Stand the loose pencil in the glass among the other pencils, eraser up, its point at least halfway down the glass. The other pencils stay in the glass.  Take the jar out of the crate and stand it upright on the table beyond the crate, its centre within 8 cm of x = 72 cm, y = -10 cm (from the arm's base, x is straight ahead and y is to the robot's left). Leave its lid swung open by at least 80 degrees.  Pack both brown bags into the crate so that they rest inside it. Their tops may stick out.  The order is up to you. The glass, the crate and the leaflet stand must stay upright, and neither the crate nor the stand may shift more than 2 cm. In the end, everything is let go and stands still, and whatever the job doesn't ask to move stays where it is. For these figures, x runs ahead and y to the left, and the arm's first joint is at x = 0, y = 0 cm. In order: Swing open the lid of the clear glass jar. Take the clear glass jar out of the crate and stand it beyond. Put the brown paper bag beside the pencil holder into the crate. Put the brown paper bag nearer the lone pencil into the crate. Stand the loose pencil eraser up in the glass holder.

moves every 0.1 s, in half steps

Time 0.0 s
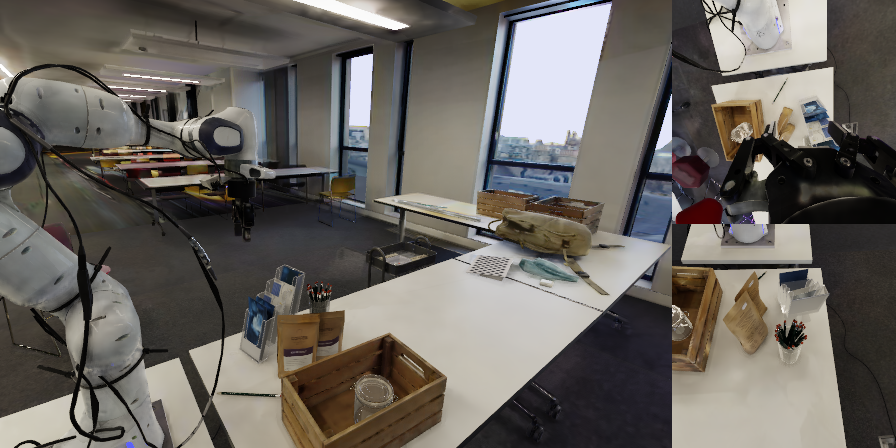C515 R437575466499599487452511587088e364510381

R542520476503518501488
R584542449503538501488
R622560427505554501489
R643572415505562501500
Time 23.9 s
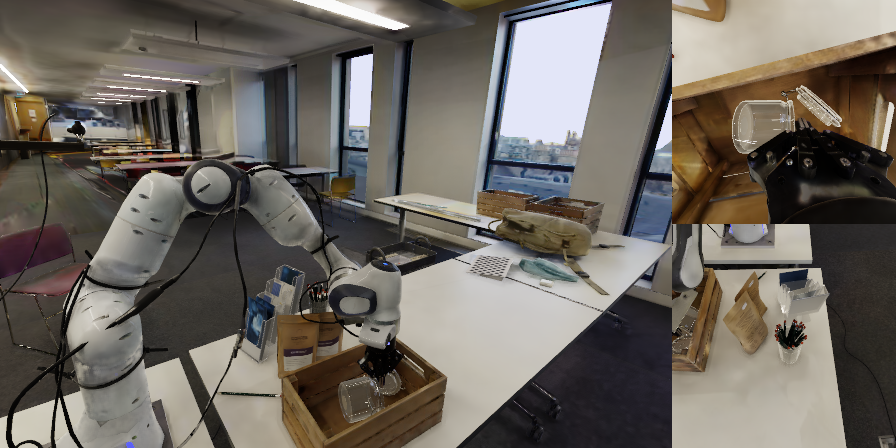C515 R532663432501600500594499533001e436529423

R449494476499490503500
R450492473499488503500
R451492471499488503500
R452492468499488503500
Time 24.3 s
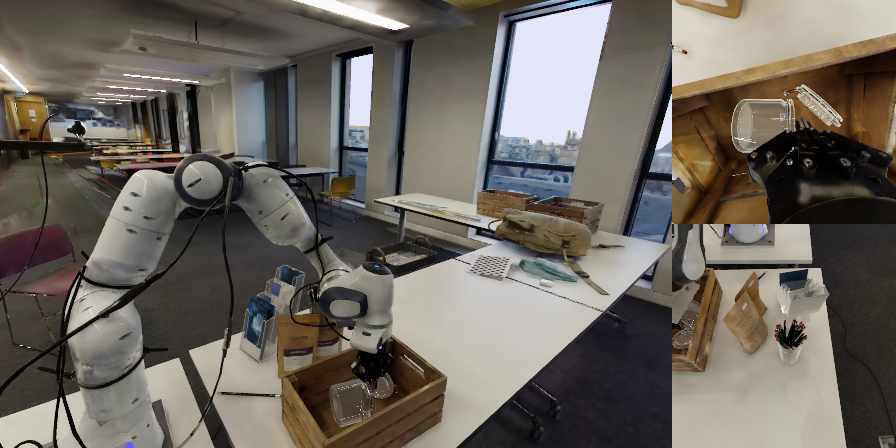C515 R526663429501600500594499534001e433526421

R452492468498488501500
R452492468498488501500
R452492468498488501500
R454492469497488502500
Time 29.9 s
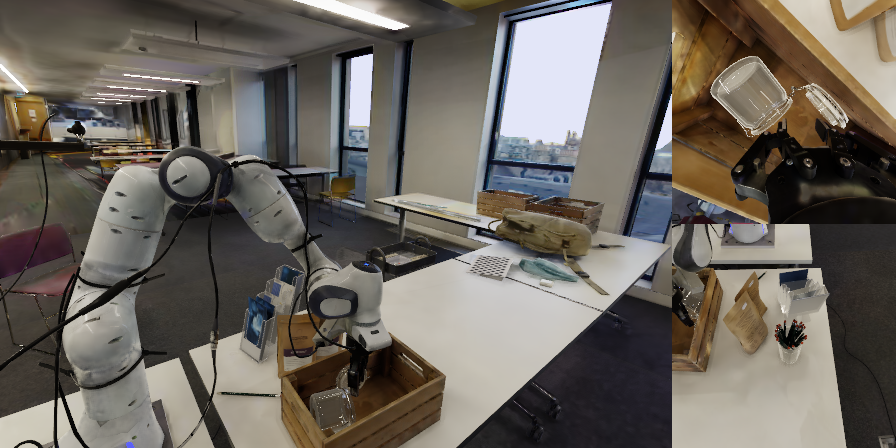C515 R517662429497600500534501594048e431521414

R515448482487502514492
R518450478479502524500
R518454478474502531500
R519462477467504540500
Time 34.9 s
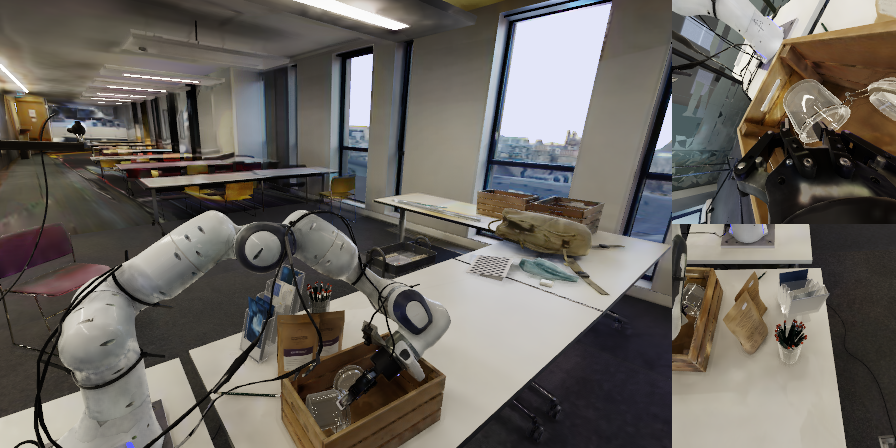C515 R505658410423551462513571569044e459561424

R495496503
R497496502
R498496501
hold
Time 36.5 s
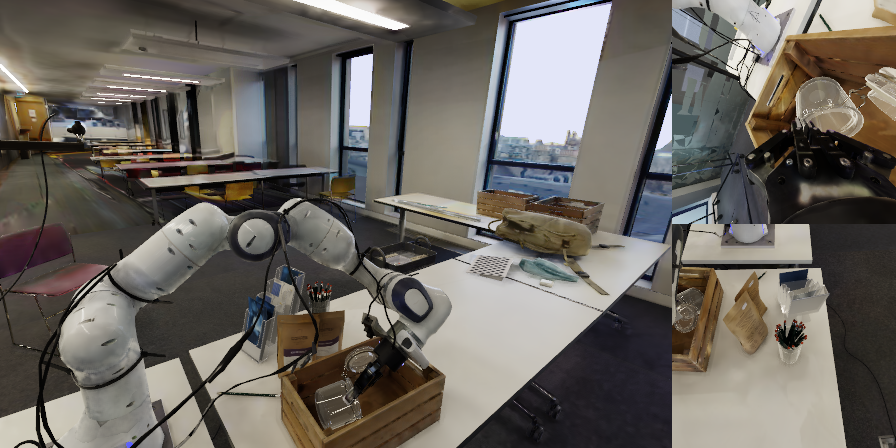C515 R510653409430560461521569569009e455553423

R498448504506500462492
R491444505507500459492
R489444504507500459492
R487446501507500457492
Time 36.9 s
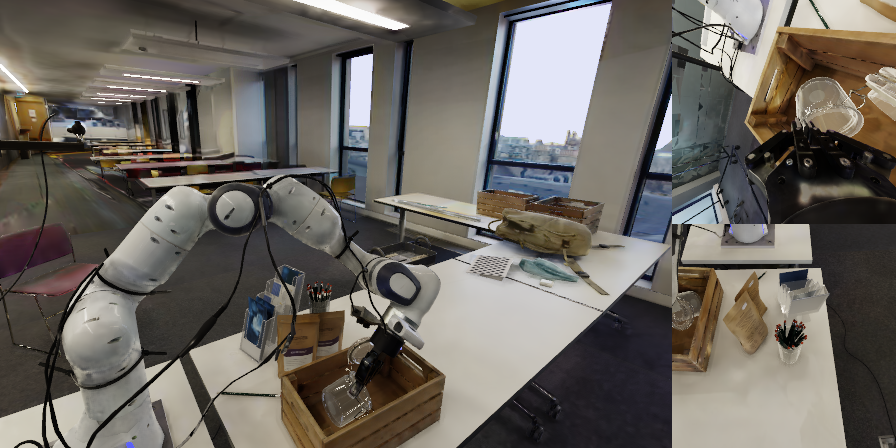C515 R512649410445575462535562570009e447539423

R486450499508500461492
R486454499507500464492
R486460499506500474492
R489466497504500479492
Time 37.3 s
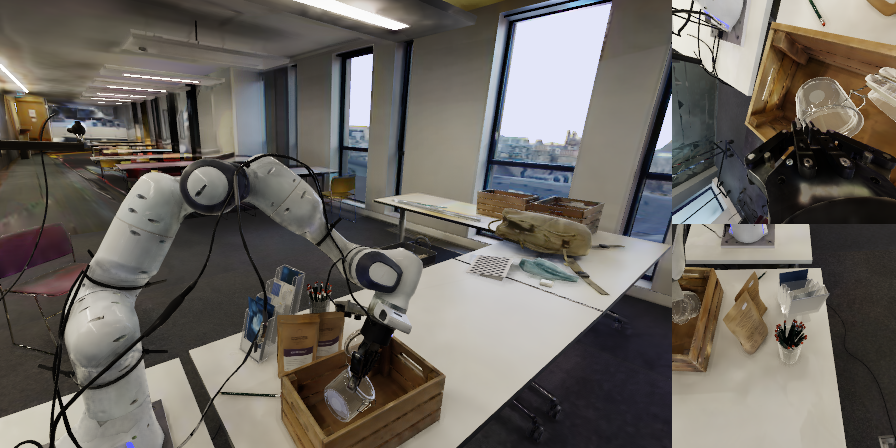C515 R511646410459584464545553572009e437528420

R494472497503500489492
R498476497501500495492
R502478496
R507478496
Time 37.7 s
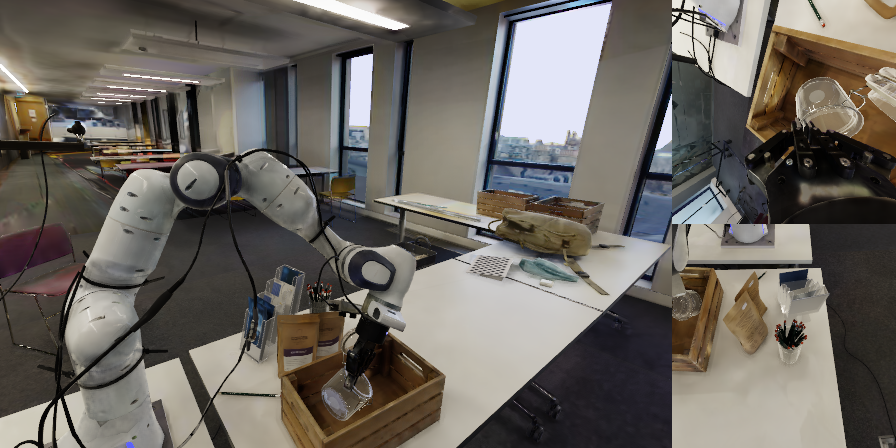C515 R510645410462585465546551573009e434525418

R510478497
R508478498
R506482499
R503488501
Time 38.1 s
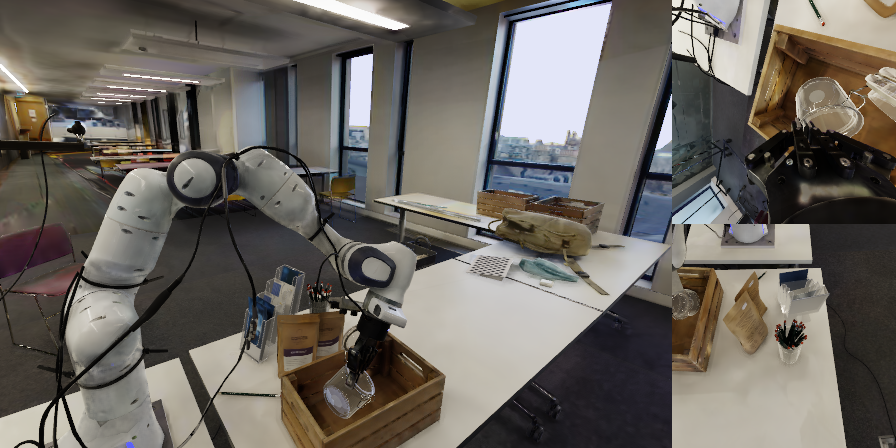C515 R511643410463586465547550573009e433524418

R500494500
hold
hold
hold
hold
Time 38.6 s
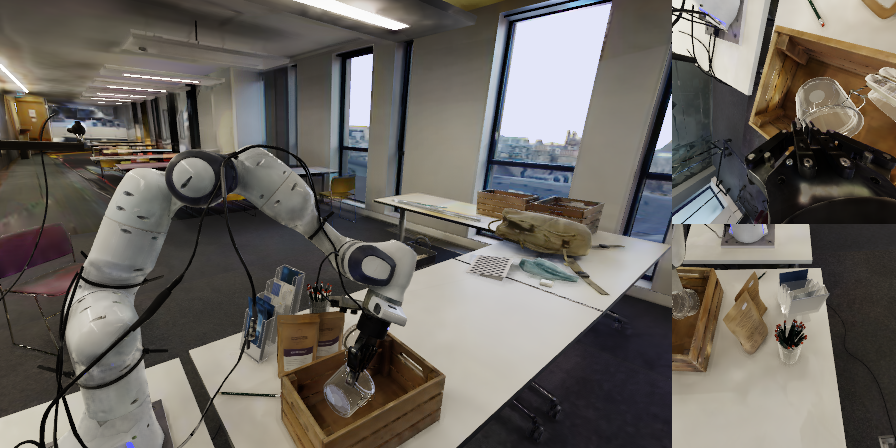C515 R511642410463586465547550573009e433524417

hold
hold
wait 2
R504500500
R504470500
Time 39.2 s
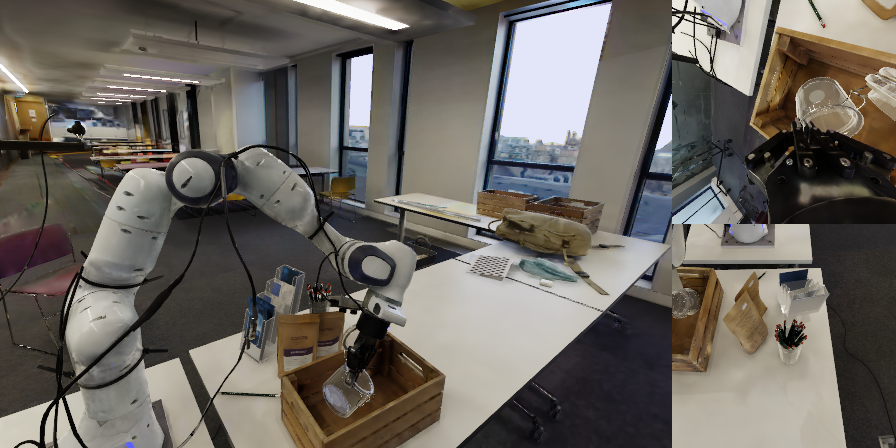C515 R510642410462586465547551572009e433524417

R504438500
R506402506501500497492
R505376513
R513368534502504492492
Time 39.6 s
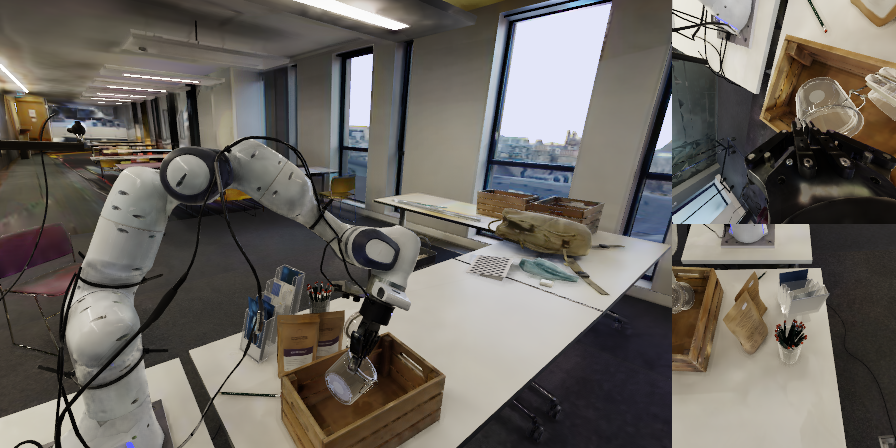C515 R512630410462585463547552572009e431522416

R518370552502508487492
R535400581499516478492
R547428602495520471492
R558462624492526463492
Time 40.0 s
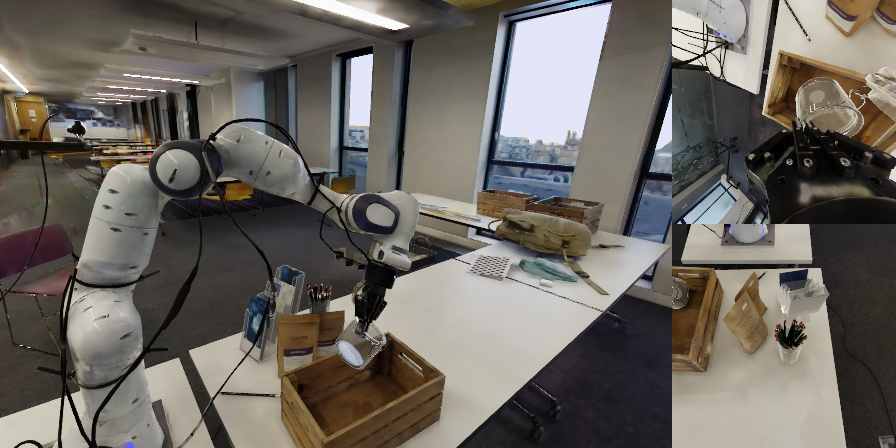C515 R517614421470589465557547568009e427520416

R566486638492530458492
R575502646493532456492
R586514649493534451492
R595518648493534448492
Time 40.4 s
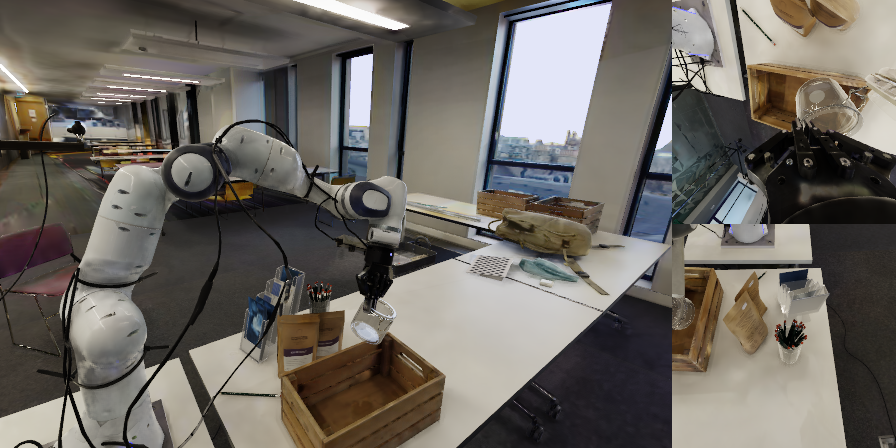C515 R525611441483591463575536556009e428523423

R598518649493534448492
R598516646493534448492
R599514644493532448492
R596518630494528453492
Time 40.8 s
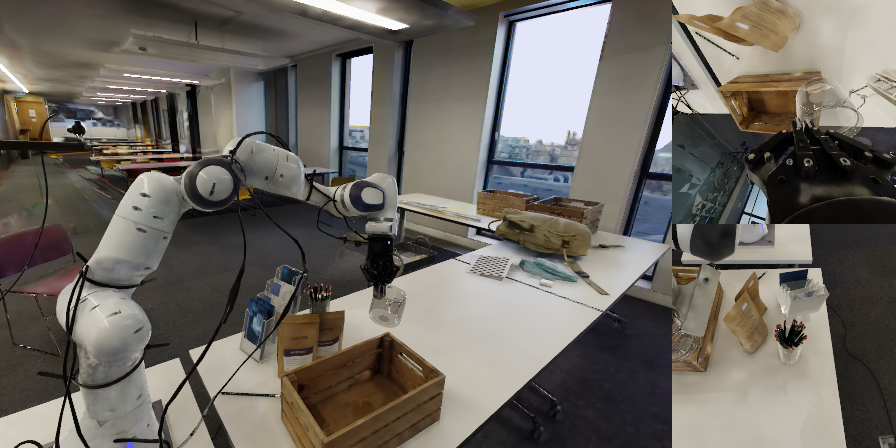C515 R534612461498592461589520541009e431531432

R590524616495524459492
R579534593495518468492
R568542574497514474492
R556550553499510482492
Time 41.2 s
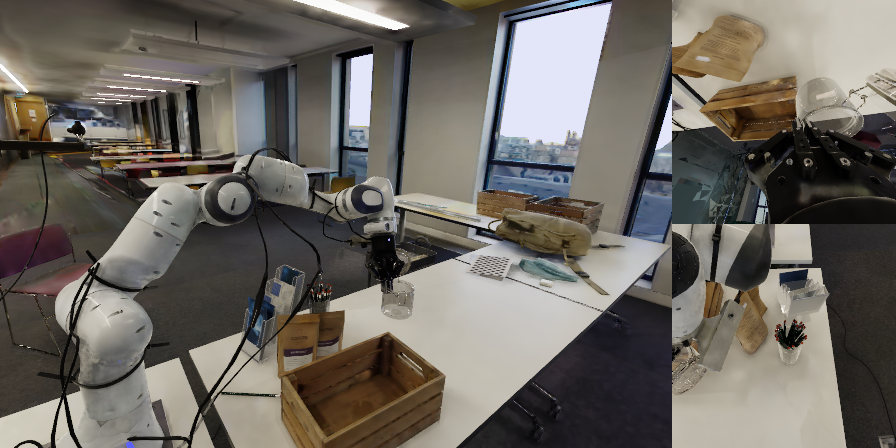C515 R542617475507590458594508533009e435541440

R545554541499508487492
R535564528501506490492
R531576521502504492492
R527598515503502494492
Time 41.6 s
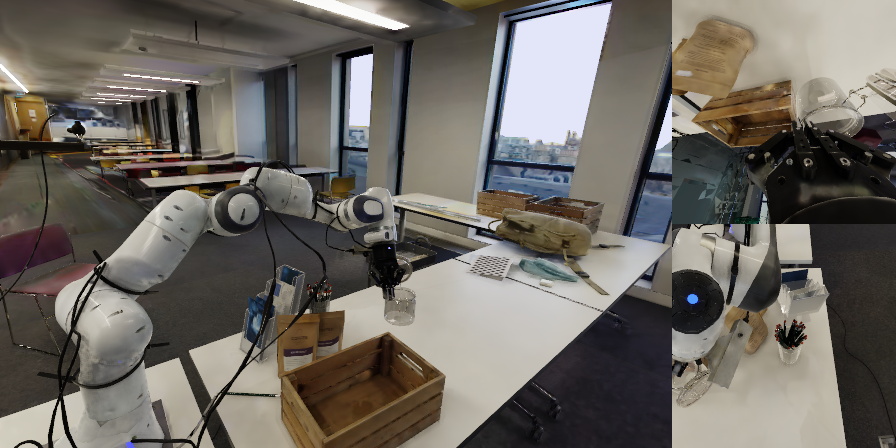C515 R544625478509589455595506530009e438549444

R527618515506502494492
R524634514508500493492
R519646512509502495492
R515638510510502497492
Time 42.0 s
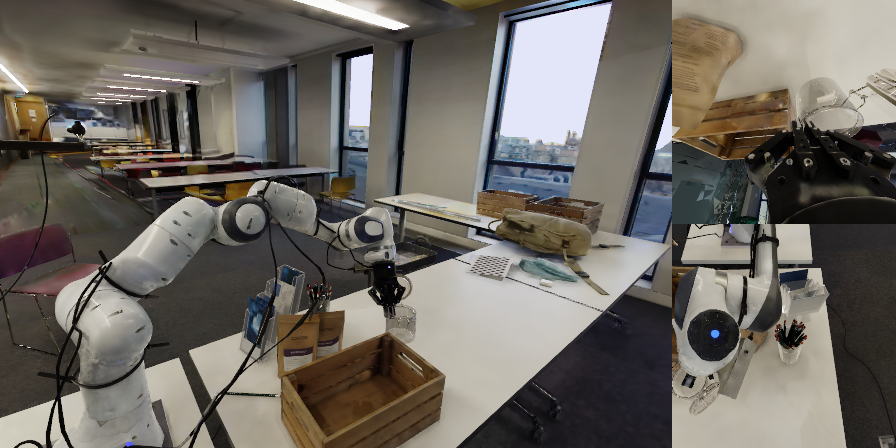C515 R546643478510588453595506531009e440555446

R510624510510502497492
R510598510511502496492
R509578511512502497492
R509558511512504497492
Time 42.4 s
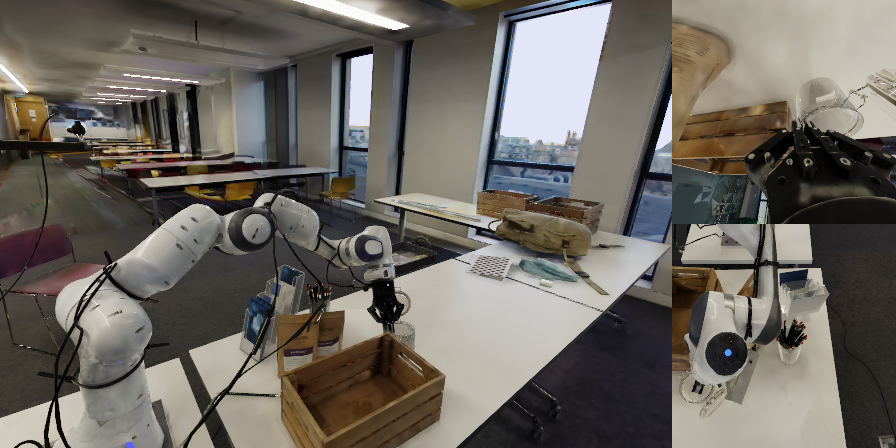C515 R546656478511587453595506531009e442561448

R509544511512504497492
R509534511512504497492
R509528511512504497492
R510522513513504499492
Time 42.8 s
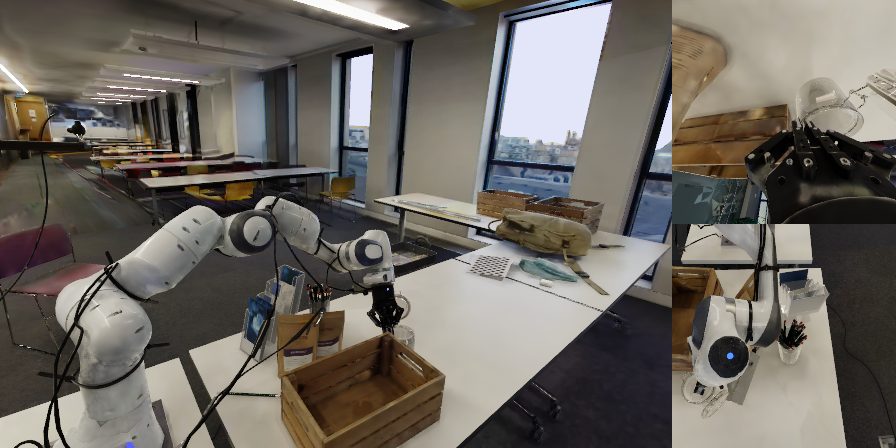C515 R546659478511587452595506531009e442563448

R510520513513504499492
R510520513513504499492
R510518513512504497492
R508518514512502497492
R507516512511502498492
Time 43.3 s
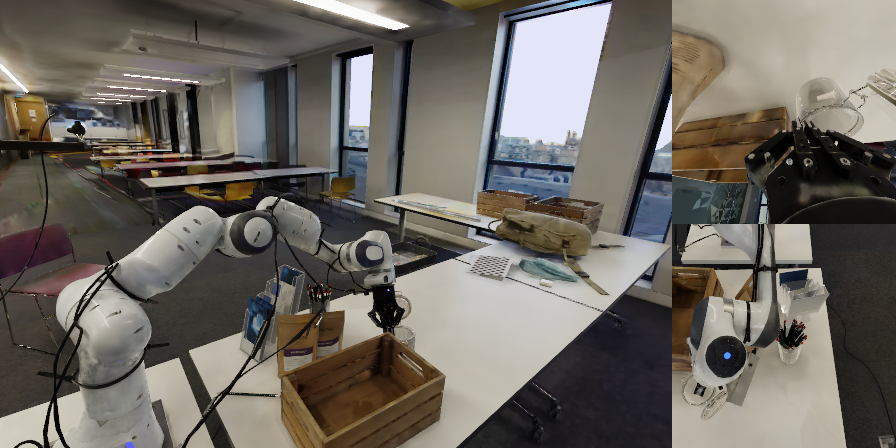C515 R547660479511589455595504531009e443563448

R503512505509502499492
R499508503
R497504499
R495504499
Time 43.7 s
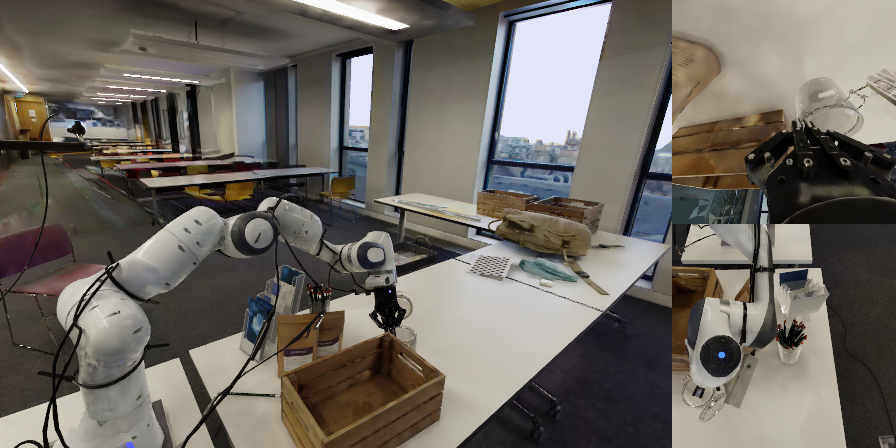C515 R548661480511590458595503530009e444563447

R493504500
R493504500
R493504500
R493504500
R493504500
R493502500
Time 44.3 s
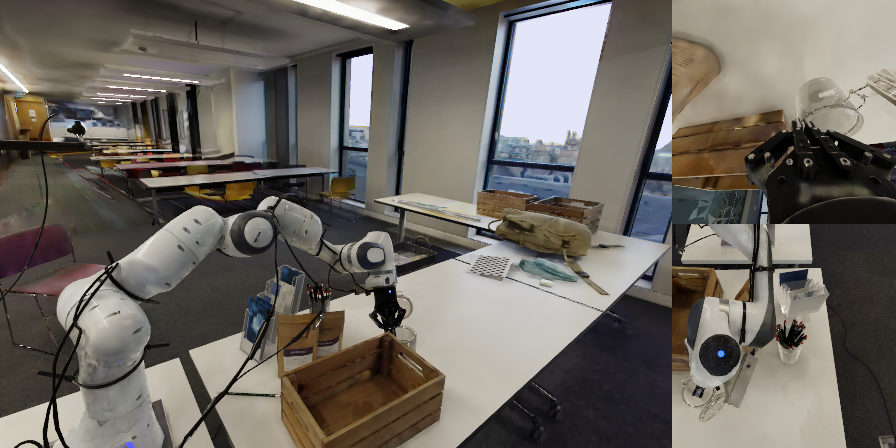C515 R548661480511590458595502530009e444563447

R493502500
R493502500
R496502500
R497502499
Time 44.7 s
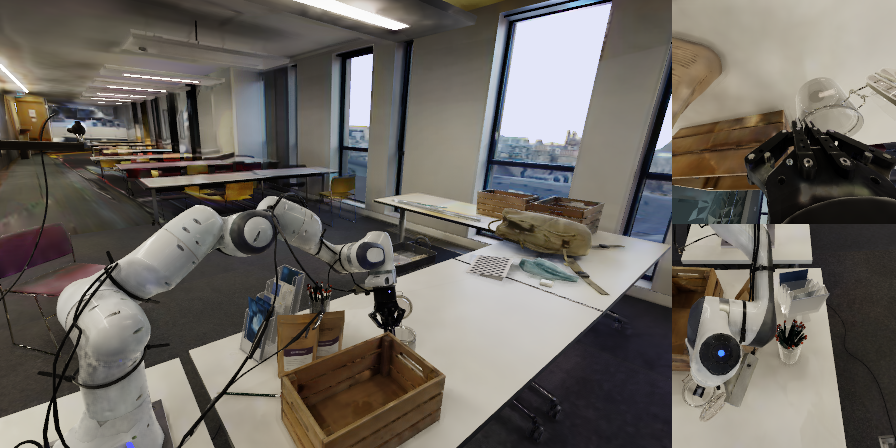C515 R548661480511590459595502530009e443562447

R497502499
R497502499
R497502499498500501540
R497502499498500501540
R497476499498500501540
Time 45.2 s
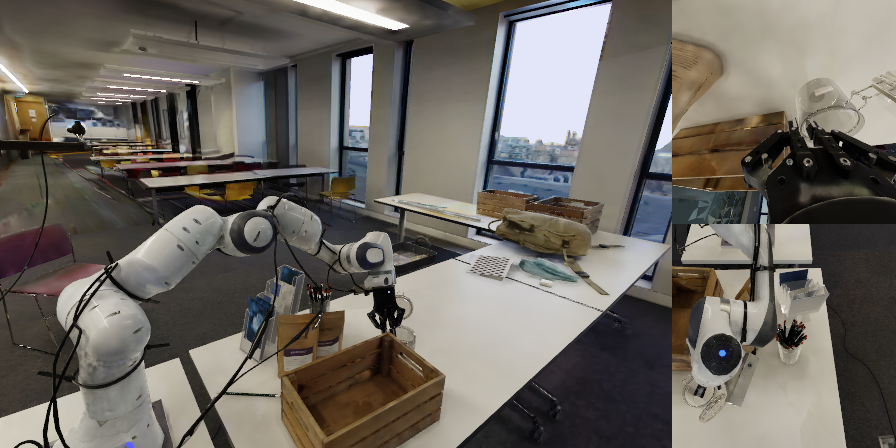C515 R547662480510590459595503530025e443562447

R502448496497500499540
R501412495497500499540
R498382489498498501540
R481362483501490502538
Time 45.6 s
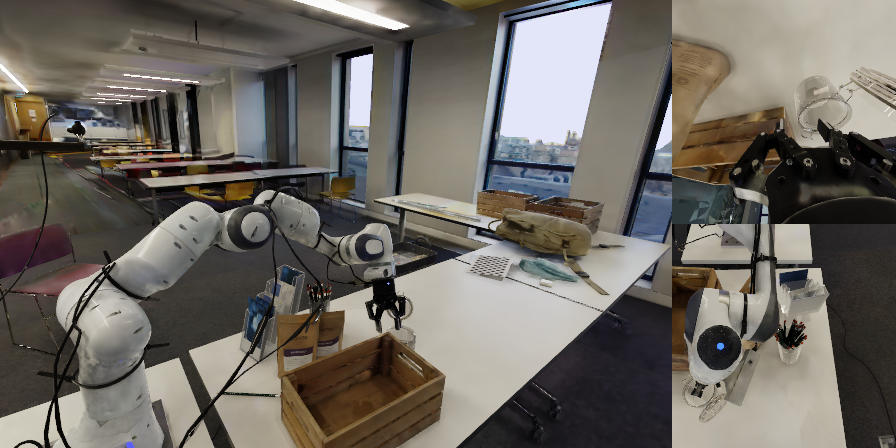C515 R547653482511591460595502530064e441557446

R464352477502482503529
R437360467505468504519
R418368462510458506509
R410396460517444506500
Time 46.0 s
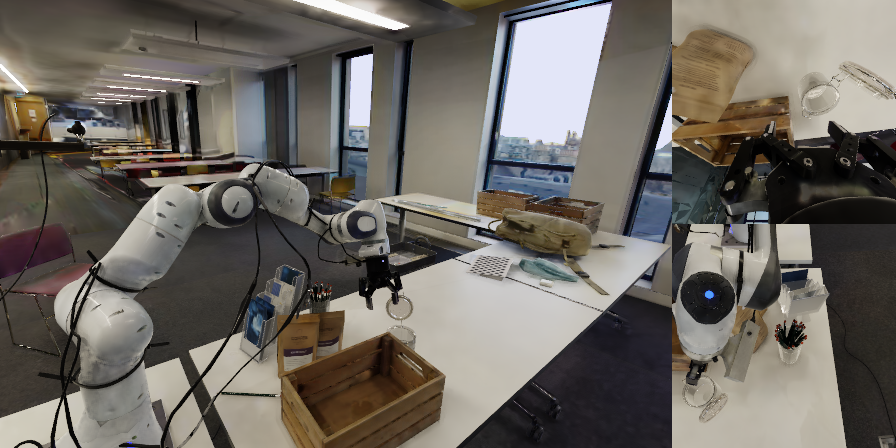C515 R540634482514593467591502542088e433540441

R405420455523436508500
R411450454527426507500
R419470456530420508500
R428484459533416509500
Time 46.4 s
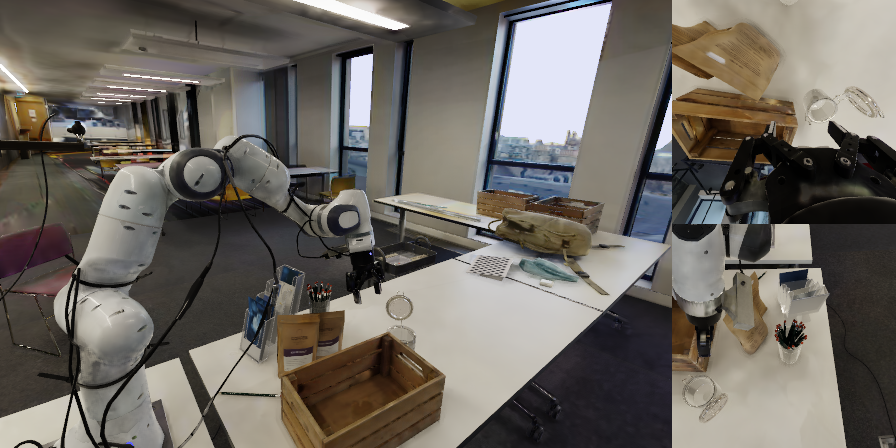C515 R528627479517597485570498571088e422522427

R435488464536416510500
R442486467537416509500
R445484469538416506500
R439484470537418504500
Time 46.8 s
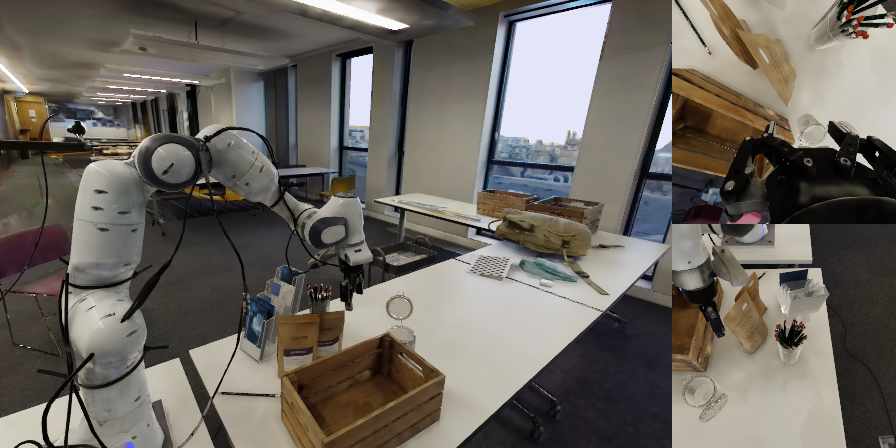C515 R517628476511599510536487592088e416514415

R433484472537420504500
R427492473533428502500
R423498475531434501500
R432506479524448498500
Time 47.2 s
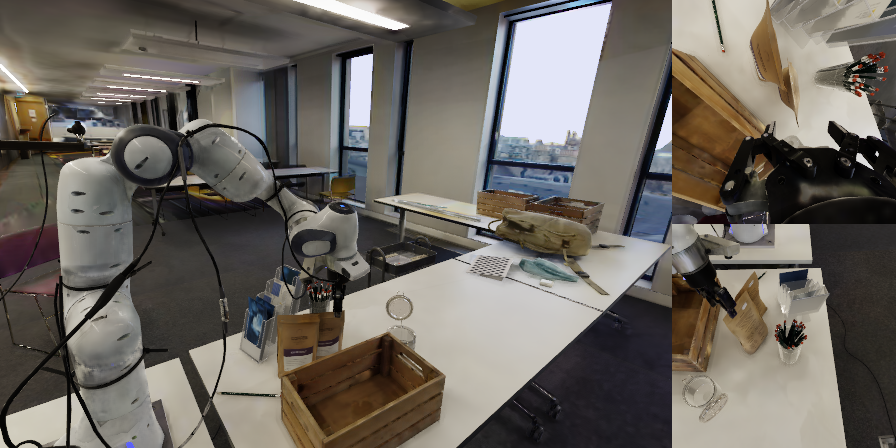C515 R503629474499596528504472596088e411511409

R443510485518460499500
R467506491512474497500
R491504496507486496500
R510496497506492494500
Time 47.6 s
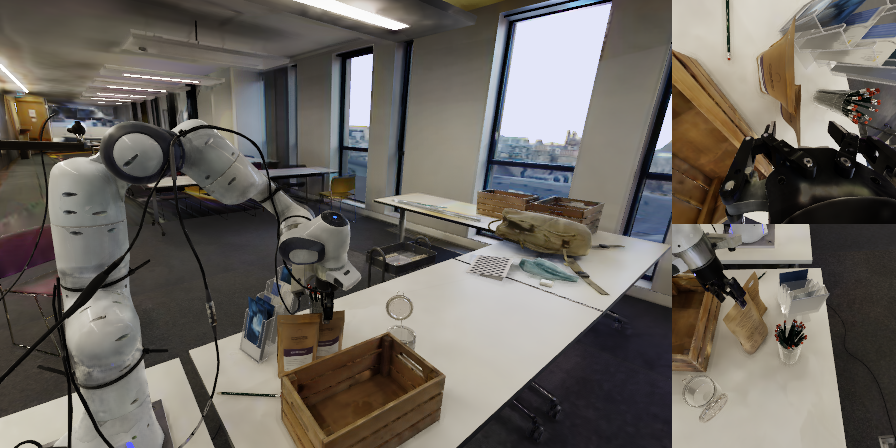C515 R494633473493594532492467594088e409510407

R521490497506496494500
R528486496505498493500
R532484495503500494500
R531484494503500494500
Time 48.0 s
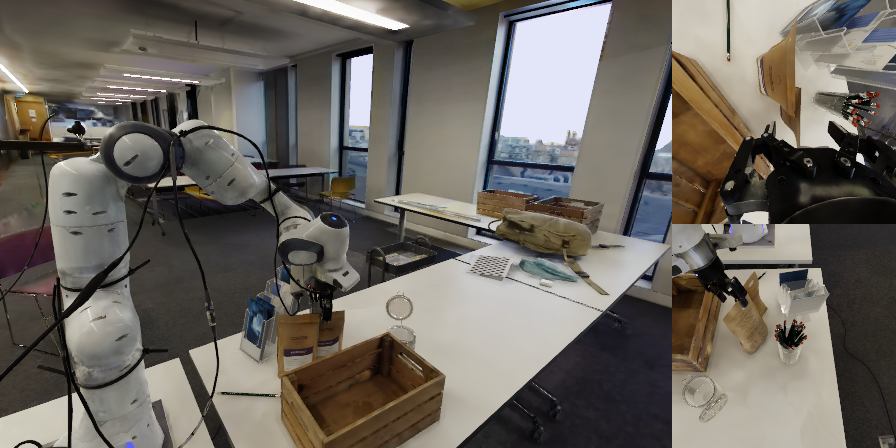C515 R494633473493594533490467594088e409510407

R531484494503500494500
R528486496503500494500
R521488500
R514492504
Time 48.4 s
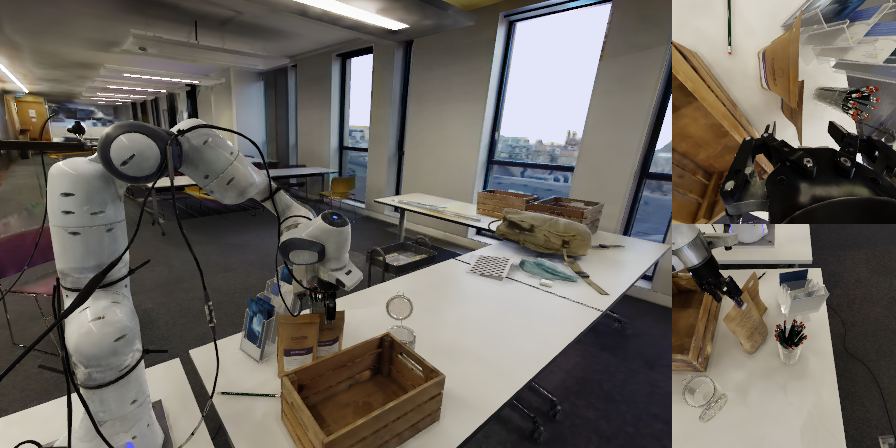C515 R497632472496594534490466593088e409510406

R506498506
R503502505
R502504503
R501504502
